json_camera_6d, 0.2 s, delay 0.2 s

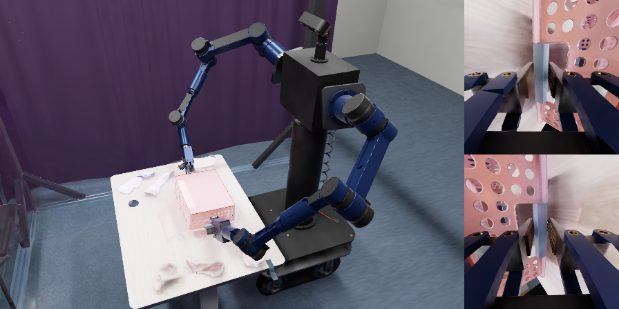R -187 142 1760, 21 92 -34, -25 38 89, 19. L -83 296 1542, -34 6 94, -16 -99 0, 19. Camera 1159, 0 -83 -56
{"right": {"position": [-0.187, 0.142, 1.760], "rotation": [-0.945, 0.106, -0.309, -0.247, 0.384, 0.890], "gripper": 0.019}, "left": {"position": [-0.083, 0.296, 1.542], "rotation": [-0.925, 0.151, -0.348, -0.163, -0.987, 0.003], "gripper": 0.019}}

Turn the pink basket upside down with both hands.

{"right": {"position": [-0.187, 0.146, 1.762], "rotation": [-0.951, 0.121, -0.283, -0.219, 0.379, 0.899], "gripper": 0.014}, "left": {"position": [-0.083, 0.299, 1.544], "rotation": [-0.918, 0.184, -0.350, -0.194, -0.981, -0.007], "gripper": 0.013}}
